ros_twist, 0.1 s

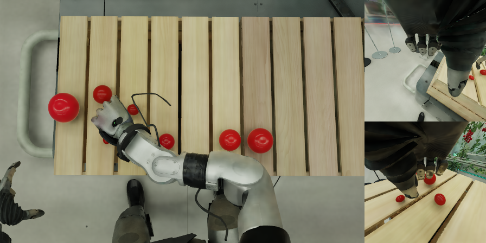R 286 74 323, -1 -1 -100, -74 -68 2, 23, tips -7 -84 134, -9 -123 138, 3 -89 86, 15 -87 85, 32 -94 83. L 170 253 375, 3 -42 -90, 93 34 -13, 93, tips -9 50 135, -13 165 126, 9 88 86, 22 90 84, 38 96 78. Camera 183 -59 1105, 12 -2 -99, -14 -99 1

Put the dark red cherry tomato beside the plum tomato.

right_twist: {linear: {x: 0.053, y: -0.067, z: -0.004}, angular: {x: -0.02, y: 0.01, z: -0.12}}
right_gripper: {position: 0.027}
right_thumb: {thumb_x: 0.000, thumb_y: 0.000, thumb_z: 0.000}
right_index: {index_x: 0.000, index_y: 0.000, index_z: 0.000}
right_middle: {middle_x: 0.000, middle_y: 0.000, middle_z: 0.000}
right_ring: {ring_x: 0.000, ring_y: 0.000, ring_z: 0.000}
right_little: {little_x: 0.000, little_y: 0.000, little_z: 0.000}
left_twist: {linear: {x: 0.000, y: 0.000, z: 0.000}, angular: {x: 0.00, y: 0.00, z: 0.00}}
left_gripper: {position: 0.093}
left_thumb: {thumb_x: 0.000, thumb_y: 0.000, thumb_z: 0.000}
left_index: {index_x: 0.000, index_y: 0.000, index_z: 0.000}
left_middle: {middle_x: 0.000, middle_y: 0.000, middle_z: 0.000}
left_ring: {ring_x: 0.000, ring_y: 0.000, ring_z: 0.000}
left_little: {little_x: 0.000, little_y: 0.000, little_z: 0.000}
